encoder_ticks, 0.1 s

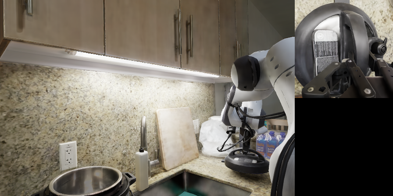R joints -51 39 -12 -91 18 155 92, 388 -710 141, 24 -38 -89, 21 -88 43, 27. Camera 39 402 439, 71 -70 1, -70 -71 -2
1463,2492,1915,1017,2258,3811,3092,27

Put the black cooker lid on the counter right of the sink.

1445,2548,1928,1072,2277,3815,3091,0
